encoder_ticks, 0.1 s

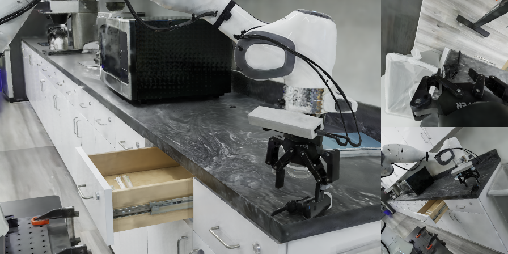R joints 3 37 -32 -97 23 126 -62, 610 -272 42, -2 1 -100, -39 92 2, 85. Camera 101 -1004 399, 35 90 -25, 93 -36 0
2079,2469,1690,947,2308,3478,1343,85

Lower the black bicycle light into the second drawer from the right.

2073,2484,1700,945,2319,3509,1328,86
